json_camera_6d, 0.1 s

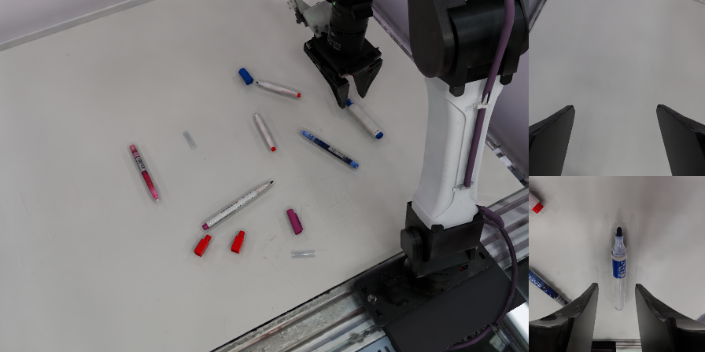R 149 -145 868, 1 46 89, 84 -49 25, 38. L -401 119 485, -54 -44 71, 75 -64 17, 86. Camera 718, 0 -50 -86
{"right": {"position": [0.149, -0.145, 0.868], "rotation": [-0.549, -0.739, 0.390, 0.836, -0.491, 0.246], "gripper": 0.038}, "left": {"position": [-0.401, 0.119, 0.485], "rotation": [-0.382, -0.628, -0.679, 0.749, -0.640, 0.171], "gripper": 0.086}}

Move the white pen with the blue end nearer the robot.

{"right": {"position": [0.152, -0.144, 0.868], "rotation": [-0.577, -0.699, 0.423, 0.817, -0.500, 0.287], "gripper": 0.038}, "left": {"position": [-0.401, 0.118, 0.485], "rotation": [-0.382, -0.627, -0.679, 0.749, -0.640, 0.171], "gripper": 0.086}}
